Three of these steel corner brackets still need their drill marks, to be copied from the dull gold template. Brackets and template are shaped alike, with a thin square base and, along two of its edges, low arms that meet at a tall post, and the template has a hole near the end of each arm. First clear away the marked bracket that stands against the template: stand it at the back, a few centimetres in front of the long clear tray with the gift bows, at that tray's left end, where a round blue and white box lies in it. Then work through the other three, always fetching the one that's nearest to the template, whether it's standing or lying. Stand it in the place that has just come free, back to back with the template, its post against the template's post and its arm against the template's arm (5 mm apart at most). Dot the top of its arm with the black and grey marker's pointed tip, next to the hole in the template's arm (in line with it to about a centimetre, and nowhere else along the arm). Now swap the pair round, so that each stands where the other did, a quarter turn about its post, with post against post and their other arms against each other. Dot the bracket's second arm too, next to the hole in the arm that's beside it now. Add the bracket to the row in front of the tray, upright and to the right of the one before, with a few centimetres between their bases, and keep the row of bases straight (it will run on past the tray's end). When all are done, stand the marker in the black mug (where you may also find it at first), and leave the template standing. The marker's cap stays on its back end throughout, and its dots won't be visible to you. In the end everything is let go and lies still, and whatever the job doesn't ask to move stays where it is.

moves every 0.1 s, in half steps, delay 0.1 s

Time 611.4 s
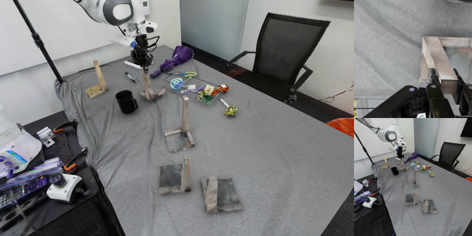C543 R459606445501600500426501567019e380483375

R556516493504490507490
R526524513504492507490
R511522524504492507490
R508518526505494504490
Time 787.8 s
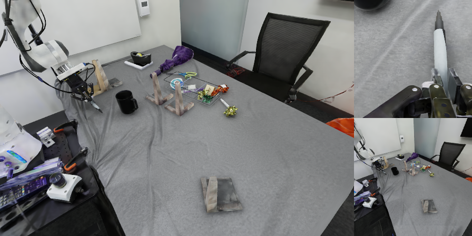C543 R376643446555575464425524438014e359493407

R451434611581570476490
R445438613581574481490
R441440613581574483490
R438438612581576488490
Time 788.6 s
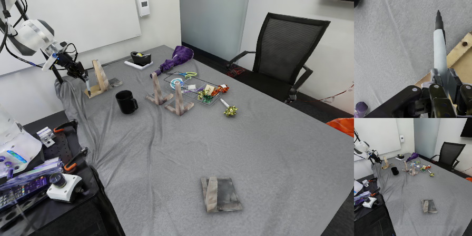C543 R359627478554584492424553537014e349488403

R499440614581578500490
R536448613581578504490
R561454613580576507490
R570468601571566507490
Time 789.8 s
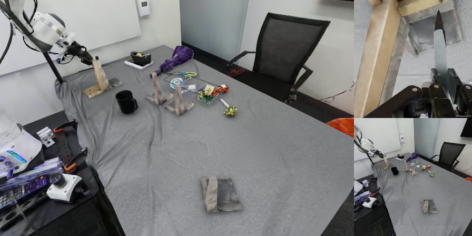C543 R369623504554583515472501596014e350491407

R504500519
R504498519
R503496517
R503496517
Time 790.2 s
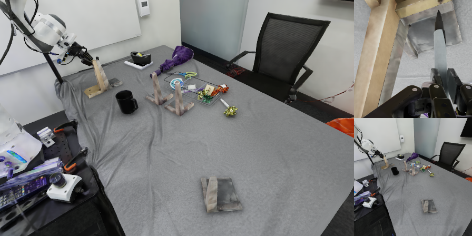C543 R370623504554583515472501596014e350492407

R503498512
R501500509
R500500504
hold
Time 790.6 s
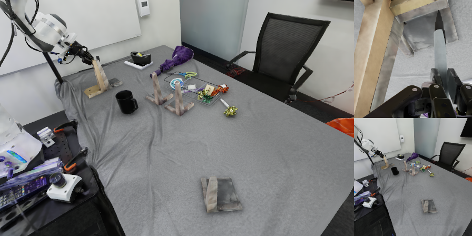C543 R370623506553583516472499596014e350492408

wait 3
R502502499
R502506499
R502510499
R502512499
R500512500
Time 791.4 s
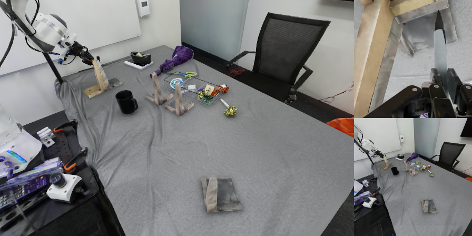C543 R370624506553583516471500596014e350492408

R501512502
R498514501
R500500500
hold
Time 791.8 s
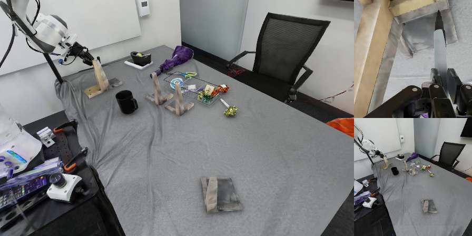C543 R370624506553583517471500596014e350492408

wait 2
R499486498498498501490
R498472497
R485456481483484498490
R470442464468474497490
R450450437449456495490
R438462416436446493490
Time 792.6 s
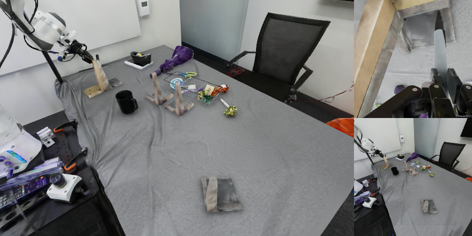C543 R367620506553584514459511591014e349491407

R441486393425436495490
R451504380421432495490
R479518371418430499490
R499524367418430501490
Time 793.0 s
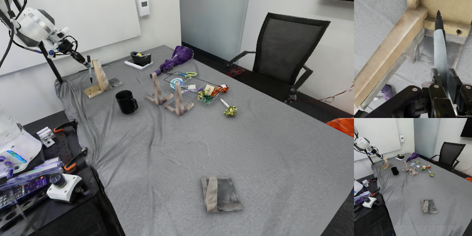C543 R358621494553585501433541562014e347489405

R524530361420432505490
R541532359421432507490
R550534355421434511490
R554534353422436513490
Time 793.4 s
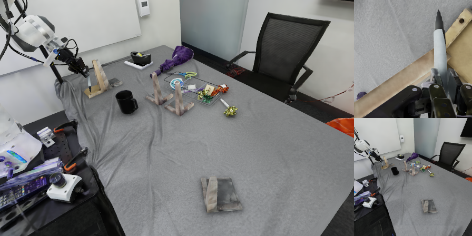C543 R363628478554583487418555514014e349489404

R552532354421436516490
R549530356422436517490
R542528360422434522490
R536528366422434525490
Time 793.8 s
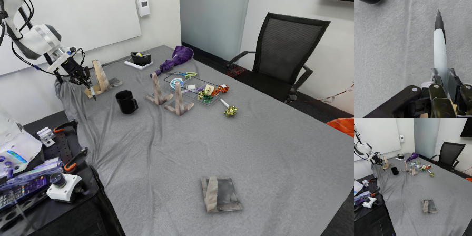C543 R371635459553580473417544466014e354489404

R532532371423436526490
R530536376423438526490
R524542398436448521490
R520548419448458518490
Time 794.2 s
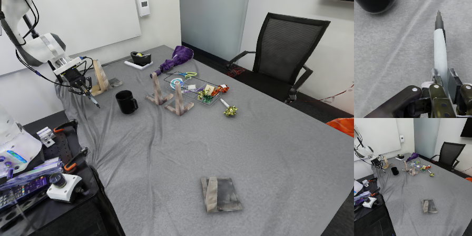C543 R376641442553575461430514430014e357491405

R511544447467474510490
R507538468480486505490
R506526483491494501490
R506516494495496499490
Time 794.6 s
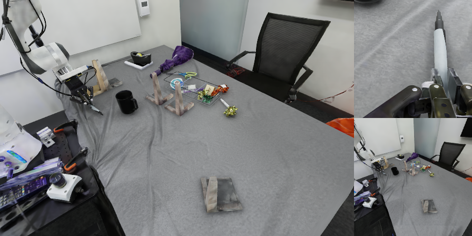C543 R376649436554573457437500422014e360495409

R509506499
R507500500
R507496500
R506494499
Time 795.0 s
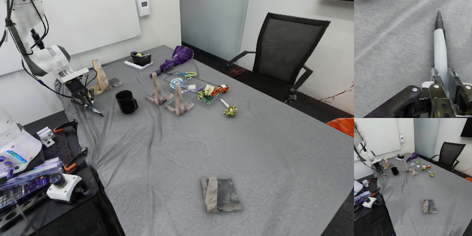C543 R376650436554572457438500422014e361497410

R508494498
R507494496
R505494497
R502496499
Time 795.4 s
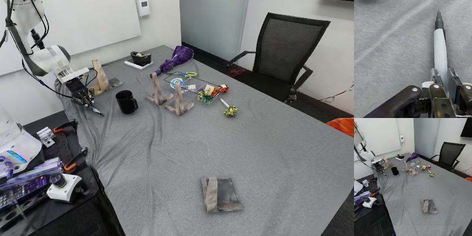C543 R377650436555571457438500421014e361497410

hold
hold
hold
hold
R497498499500500500540
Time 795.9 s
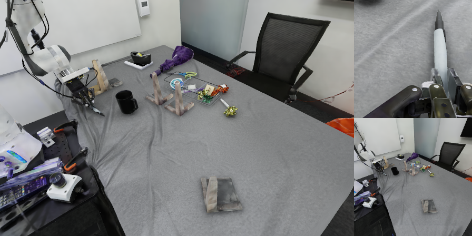C543 R377650436555571456438500422014e361497410

R497500499500500500540
R499500498500500500540
R499500498500500500532
R500500500500500500523
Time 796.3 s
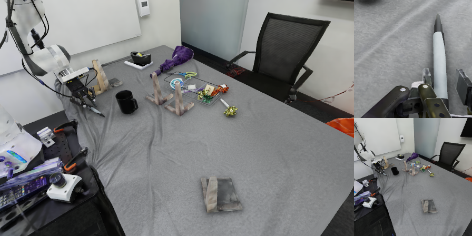C543 R377650436555571456438500421042e361497410

R500500500500500500514
hold
hold
hold
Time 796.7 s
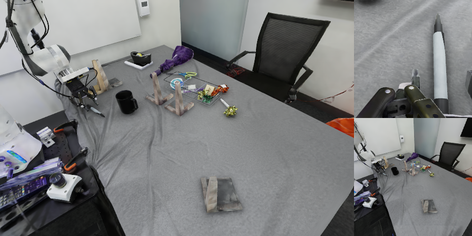C543 R377650436555571456438500422056e361496410

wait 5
R500486500503502501500
R499472503504506500500
R493442520519522501500
R486414536531540501500
R478402554547562501500
R473400569561576502500
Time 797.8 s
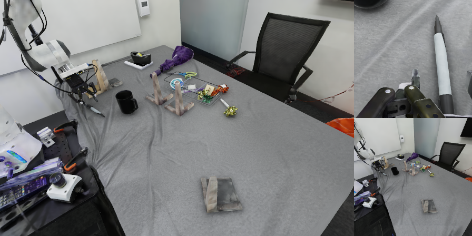C543 R376642441549576456427507432056e361492405

R470410575568586502500
R468420576570590501500
R466426573570592501500
R463426572568594502500
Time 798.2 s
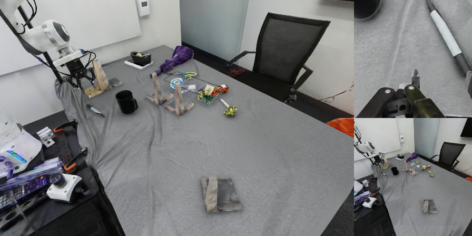C543 R373630454532589467407523473056e358484394

R460418574563596505500
R461408576559596510500
R479400584552596514500
R499396593547596517500
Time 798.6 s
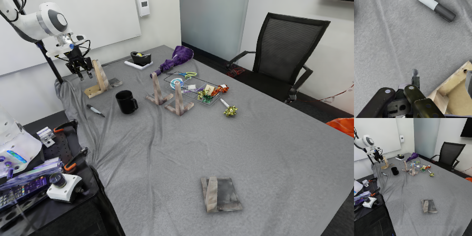C543 R368618467516597484405520524056e355479387

R537412603539590519500
R567430616534584522500
R572480604525570520500
R565522592520558518500
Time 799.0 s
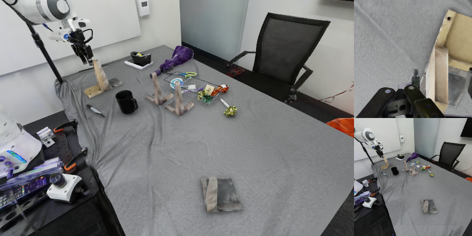C543 R376605481504600497422505562056e355478384

R538554566513538515500
R514568548507526512500
R500552532505516509500
R498528524503512505500
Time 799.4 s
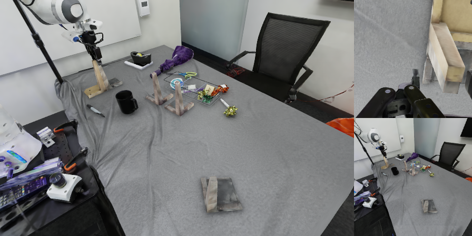C543 R381612486499600501431499572056e361481388

R500510521504508502500
R502500520504508500500
R502498515504506500500
R501500513503506501500
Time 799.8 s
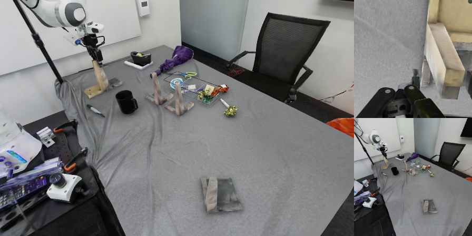C543 R381613488498600501432498573056e362482390

R500502512
R498502508
R497502506
R498502504
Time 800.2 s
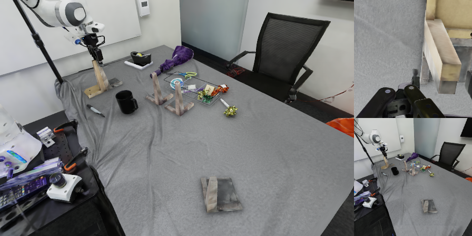C543 R381613489498600502433497575056e362482391

hold
hold
hold
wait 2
R501500497500500500460
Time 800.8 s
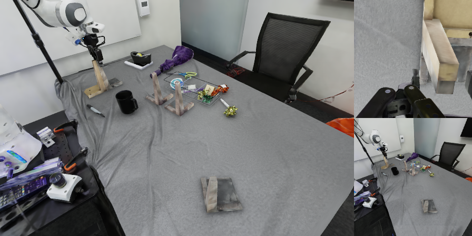C543 R381614489498600502434497575056e362483391

R501500497500500500460
R501500497500500500460
R501500497500500500460
R501500497500500500467
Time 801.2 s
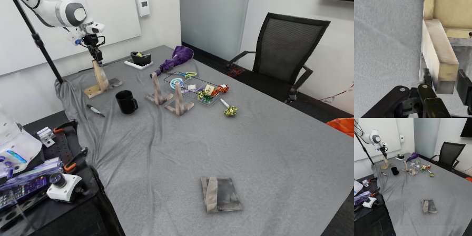C543 R381614489498600502434497575024e362483391

R499500498500500500476
R499500498500498500481
R499500498500498500481
R499500498500498500481
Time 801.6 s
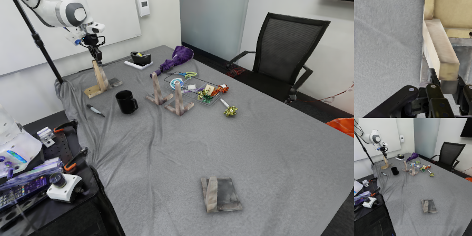C543 R381614489497600502434497575019e362483391

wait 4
R508492507
R518484515
R531464517
R543444519
R570412501
R590384485
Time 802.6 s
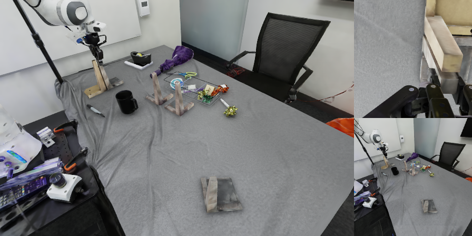C543 R384611490497600502433497574019e363482390

R611360461502498499490
R623344441
R628340426
R629342419501496497490
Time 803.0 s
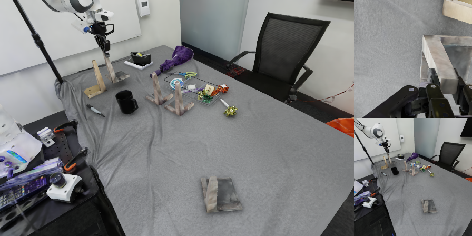C543 R402595484497600502433496574019e362479383

R627350412
R628358410
R629368407
R632374405500496500490
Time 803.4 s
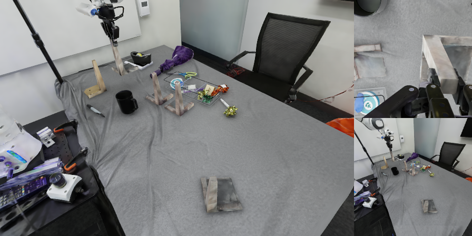C543 R422578470498600502432497573019e359475374

R633382402
R634386400
R636394396
R638400395
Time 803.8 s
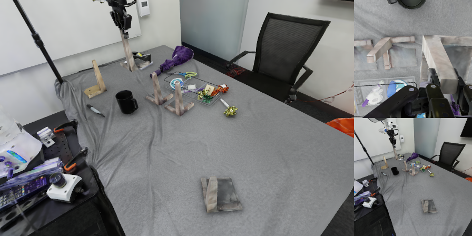C543 R442565454498600501431497572019e360474370

R639406392
R640412391
R643422392
R646430393
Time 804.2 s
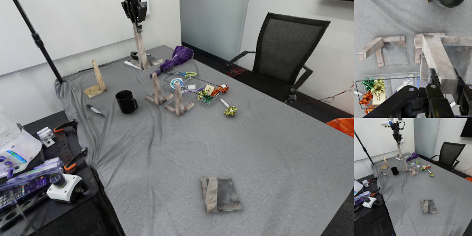C543 R462555436498600502431498572019e365475367

R649440390501498502490
R651446389
R654456387
R657462388
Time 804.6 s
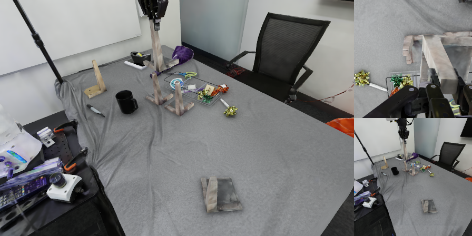C543 R482550417498600501430498571019e374478367

R659482392503498501490
R663500394
R657536407503496501490
R652568419501494502490
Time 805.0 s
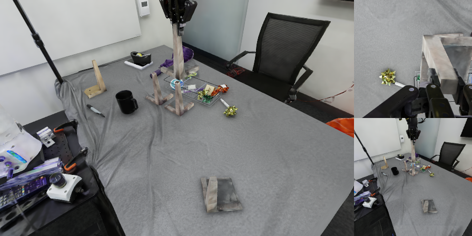C543 R503552399498600502429497571019e388486366

R628606449501492502490
R607632473500492500490
R578650503502492499490
R559656521502492496490
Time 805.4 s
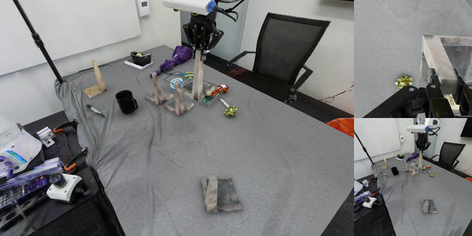C543 R517574392495600501427495568019e402498367

R538650534502492496490
R523644540502492496490
R511622535502494496490
R507604528501496495490
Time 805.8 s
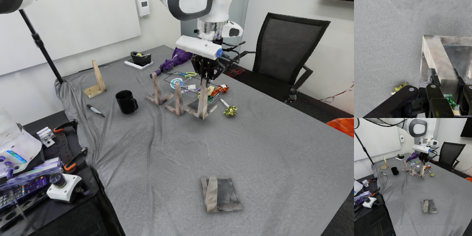C543 R521601397495600502424495565019e409508369

R506566515
R507536505
R509512499
R509500499
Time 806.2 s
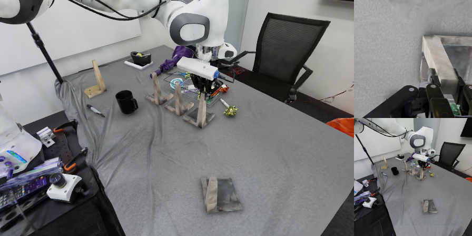C543 R521613399496600502423495564019e411512370

R508498498
R506502499
R506502499
R506502499
R506502499
R506502499
R505502497
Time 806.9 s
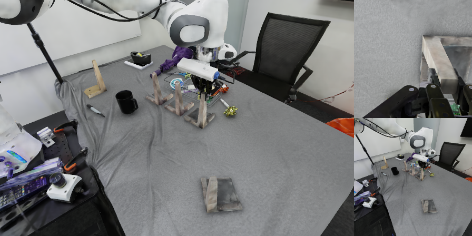C543 R521613400496600502423496564019e411512370

R505502497
R502502496
R501502495
R501502495
R500502496500500500537
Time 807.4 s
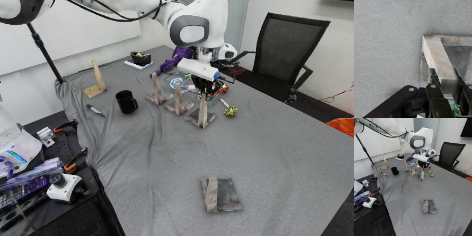C543 R522613400497600503423496564019e411512370

R500502496498500501537
R498502497498500501537
R496500498499500503528
R497498499499498503519
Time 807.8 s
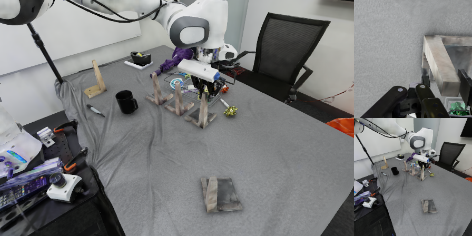C543 R522614399498600503423496564046e411512370

R498498501498498501509
hold
hold
hold
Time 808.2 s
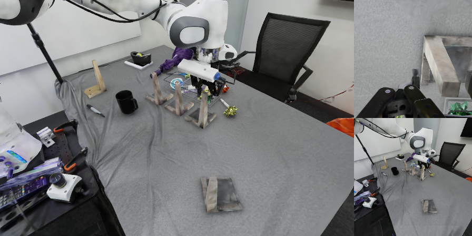C543 R522614399498600502423497564056e412512370

hold
hold
hold
hold
R499482498
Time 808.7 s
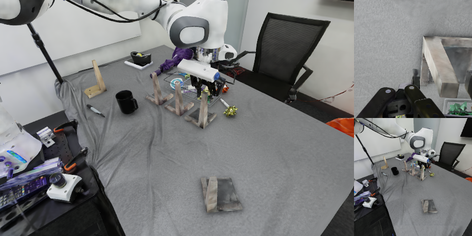C543 R522614399497600502423496563056e411512370

R501468497
R493434476500508500500
R486404455500514500500
R467394408500528500500
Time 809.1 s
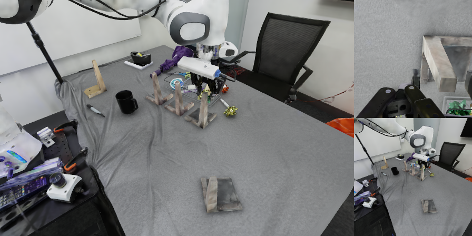C543 R522609398497600502423496564056e410509368

R451396371500540500500
R441426338501550502500
R437454324504554502500
R452488322504558502500
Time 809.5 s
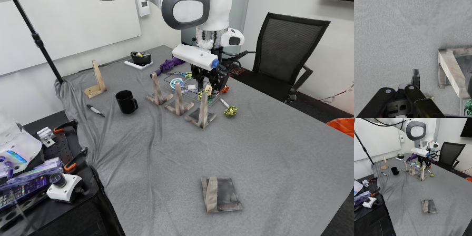C543 R519595376498600500436498577056e405501362

R470510325504558500500
R489518329506558499500
R502516332505556497500
R508500331504554495500
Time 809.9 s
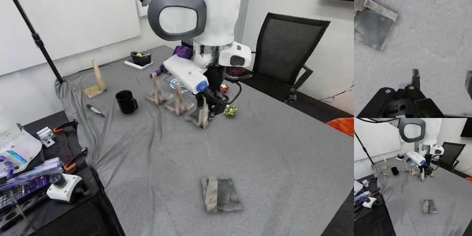C543 R516595347496600501458497590056e402497354

R516488331504550495500
R520490338504546495500
R524496345504544495500
R523534376505538497500
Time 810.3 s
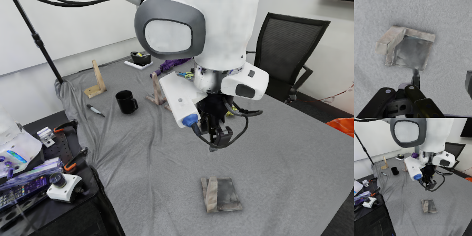C543 R516593320498600502477498597056e404499346

R523570404503532498500
R521602444504522500500
R522618471503516498500
R525602490502512496500
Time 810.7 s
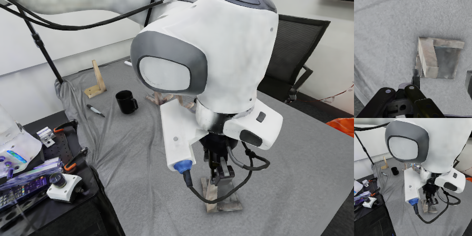C543 R516604307497600503487496599056e407504341

R524580498501510495500
R523544500501510495500
R523518503500510493500
R523502503502508492500
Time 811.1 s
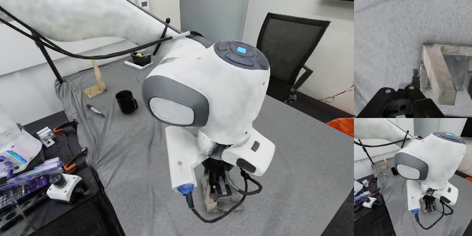C543 R516615306496600503488497599056e410509340

R521498504502508492500
R518498503503508494500
R516500504503508494500
R513502502502508496500
